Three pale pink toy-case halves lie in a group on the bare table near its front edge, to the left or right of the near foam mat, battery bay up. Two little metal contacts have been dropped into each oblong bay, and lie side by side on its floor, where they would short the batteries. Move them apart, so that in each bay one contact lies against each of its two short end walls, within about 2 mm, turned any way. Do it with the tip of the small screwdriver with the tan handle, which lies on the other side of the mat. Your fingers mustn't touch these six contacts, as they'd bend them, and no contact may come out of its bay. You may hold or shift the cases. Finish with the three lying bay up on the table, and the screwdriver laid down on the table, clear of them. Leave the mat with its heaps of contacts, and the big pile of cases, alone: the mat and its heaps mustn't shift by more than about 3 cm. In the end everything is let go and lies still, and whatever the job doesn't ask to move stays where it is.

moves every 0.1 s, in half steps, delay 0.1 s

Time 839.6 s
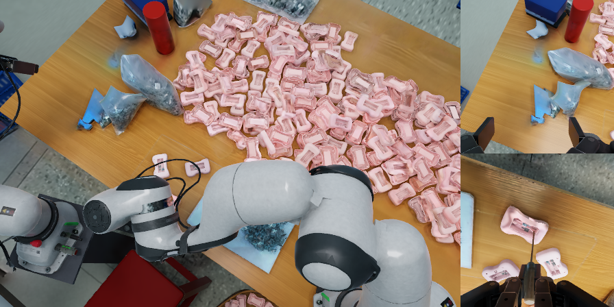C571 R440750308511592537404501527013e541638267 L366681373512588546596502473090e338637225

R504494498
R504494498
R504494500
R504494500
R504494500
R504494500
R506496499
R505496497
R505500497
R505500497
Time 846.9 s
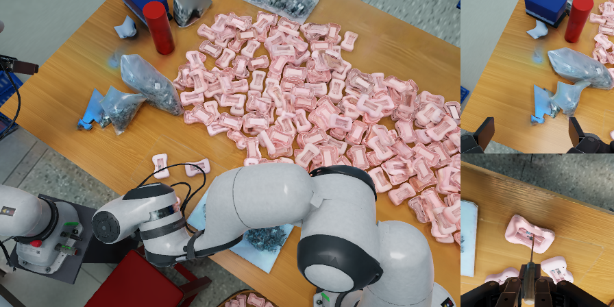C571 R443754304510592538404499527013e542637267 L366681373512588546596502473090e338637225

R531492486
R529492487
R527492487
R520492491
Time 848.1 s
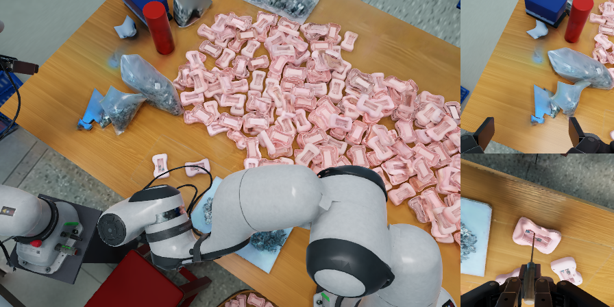C571 R447753302511592537404501527013e544634266 L366681373512588546596502473090e338637225

R495500503
R496500502
R496502500
hold
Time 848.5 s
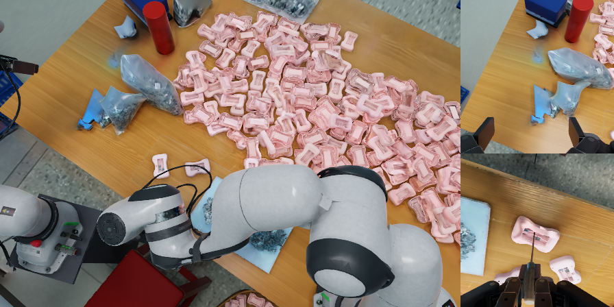C571 R447753303511592538404500527013e544634266 L366681373512588546596502473090e338637225

R497504499
R499504498
R499504498
R499504498
R499504498
R499488498
R499472498
R509462505
R523456516
R531468519
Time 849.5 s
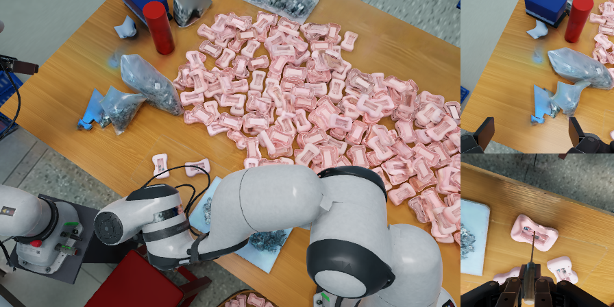C571 R445751302510593536404500527013e545634265 L366681373512588546596502473090e338637225

R533482518
R532498512
R531508505
R528510503
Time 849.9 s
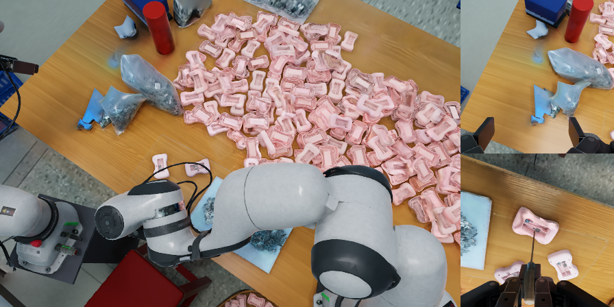C571 R447749304511593536404500527013e546633265 L366681373512588546596502473090e338637225

R524506504
R519502507
R518498509
R516498510
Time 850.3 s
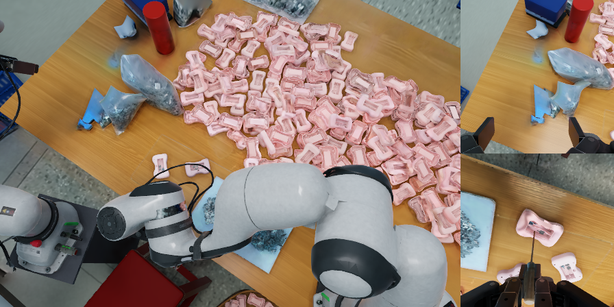C571 R448750303511593536404501527013e546633265 L366681373511588546596502473090e338637225

R516498510
R515498509
R512496508
R510494507
R504492505
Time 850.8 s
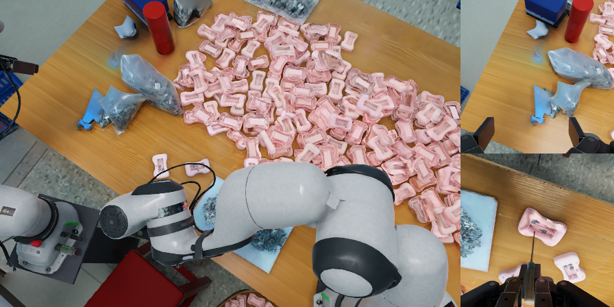C571 R450751304512593536404502527013e547632265 L366681373511588546596502473090e338637225

R503492503
R500496500
hold
hold
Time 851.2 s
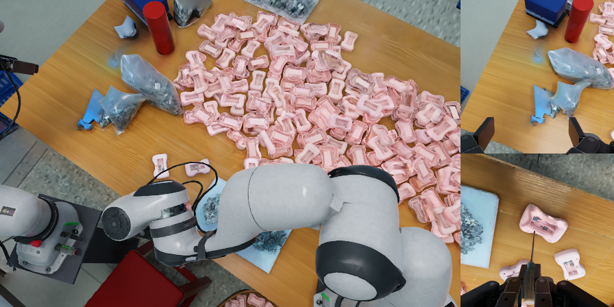C571 R450750304511592537404501527013e547631265 L366681373511588546596502473090e338637225

hold
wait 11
R494502496
R490502492
R490502492
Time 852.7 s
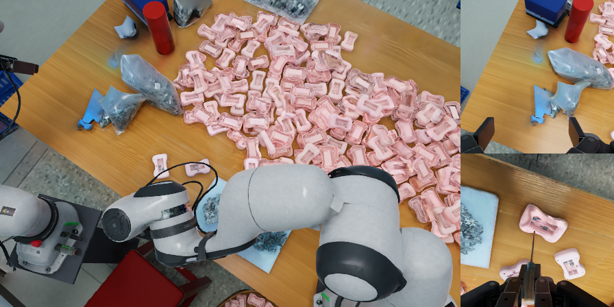C571 R450750304511592538404500527013e548631264 L366681373512588546596502473090e338637225

R490502493
R494504496
R495504498
R495504498
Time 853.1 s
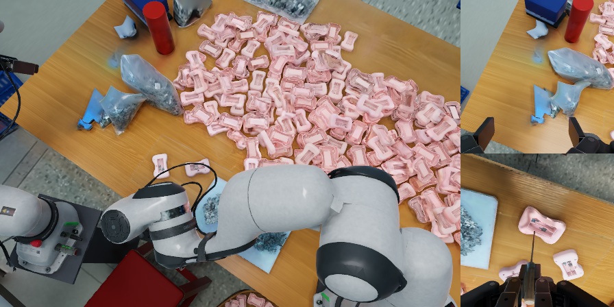C571 R450749303511592538404500527013e547631264 L366681373512588546596502473090e338637225

R495504498
R496504500
R496504500
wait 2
R502500504
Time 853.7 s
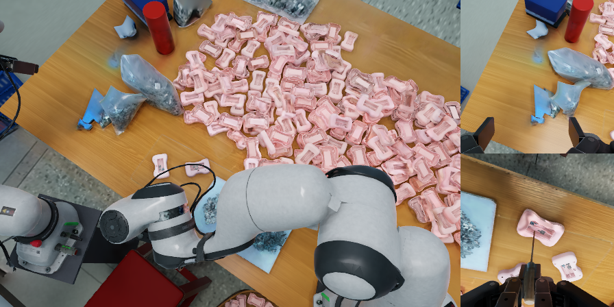C571 R449750303510592537404500527013e547632265 L366681373512588546596502473090e338637225

R503498503
R503498503
R503498503
hold
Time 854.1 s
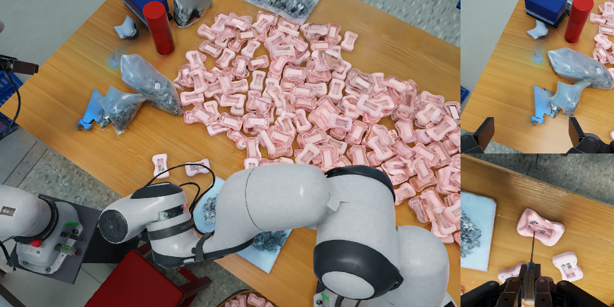C571 R449750303511592537404501527013e547632265 L366681373512588546596502473090e338637225

hold
R503504501
R502510499
R502514499
R501520497
R501524497
R501524497
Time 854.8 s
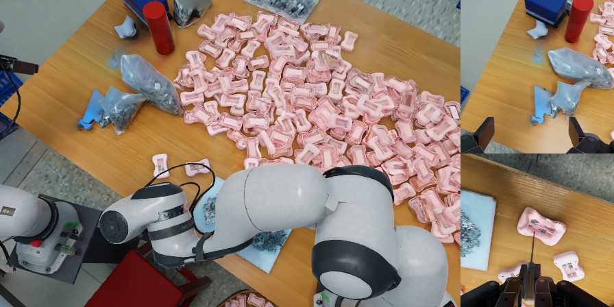C571 R449752304512592538404501527013e546632265 L366681373512588546596502473090e338637225

R498520496
R497512497
R497508497
R495504498
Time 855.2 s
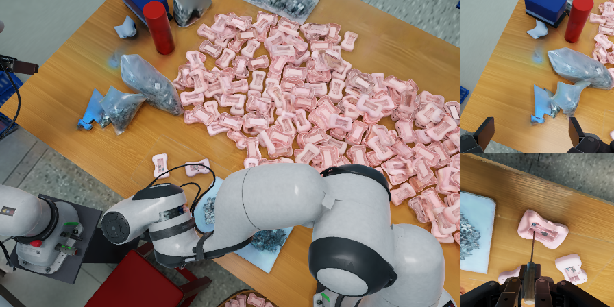C571 R450754304512592538404502527013e545633266 L366681373512588546596502473090e338637225

R495504498
R495504498
R495504498
R497504497
R497504499
hold
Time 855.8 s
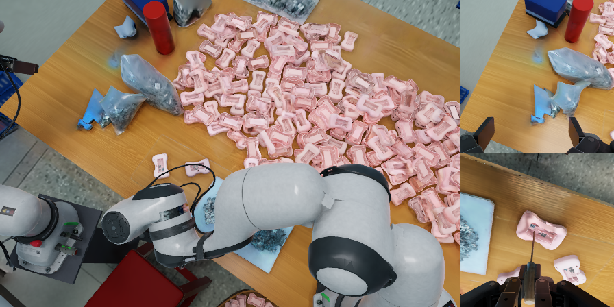C571 R449754303511592538404501527013e545634266 L366681373511588546596502473090e338637225

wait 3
R499500503
R494500507
R492500510
R488500512
R486500513
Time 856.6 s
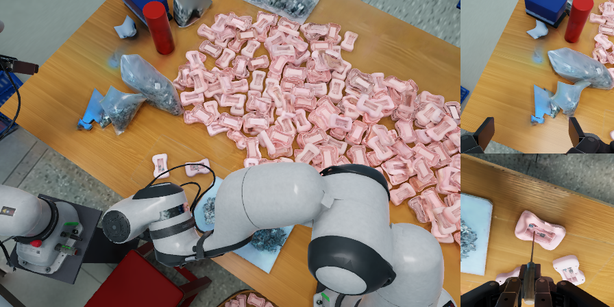C571 R449754304511592538404500527013e545634266 L366681373511588546596502473090e338637225

R484500512
R484500512
R484500512
R484500514
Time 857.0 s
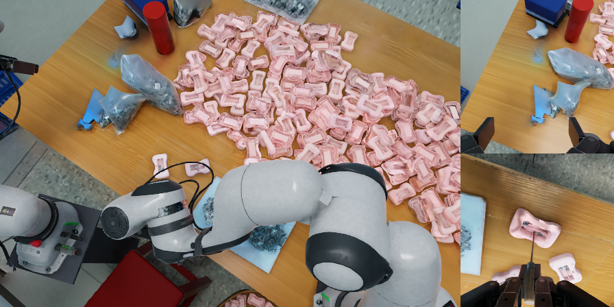C571 R447754306510592537404499528013e545635267 L366681373511588546596502473090e338637225

R486500513
R486500513
R488500512
R491500509
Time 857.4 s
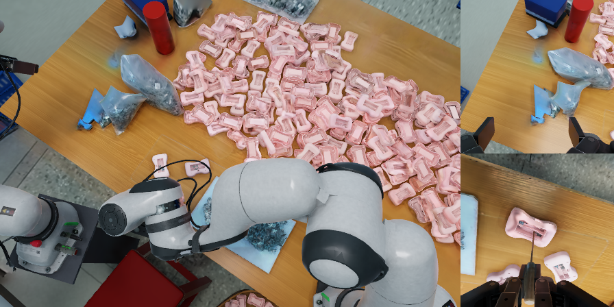C571 R445754307509592537404498529013e544636268 L366681373511588546596502473090e338637225

R496500506
R499500503500496496490
R501500502500496496490
R501500502499496494490
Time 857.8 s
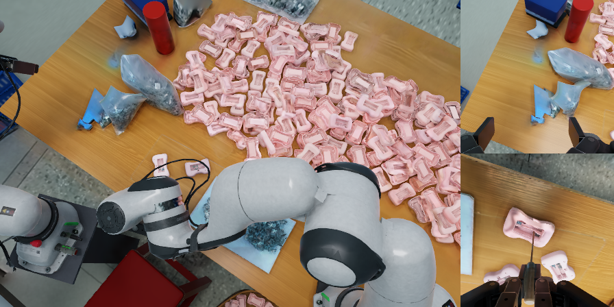C571 R444754308509592537404498529013e543637268 L366681373511588546596502473090e338637225

R501500502499498494490
hold
hold
hold
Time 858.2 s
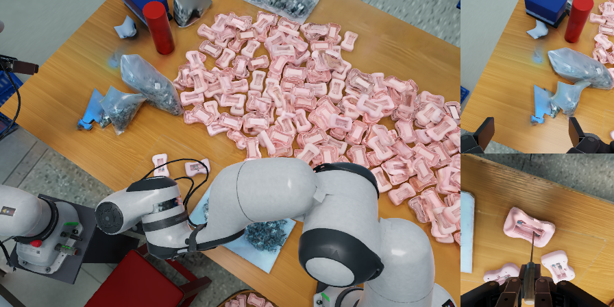C571 R444754308510592538404499528013e543638268 L366681373511588546596502473090e338637225

hold
hold
hold
hold
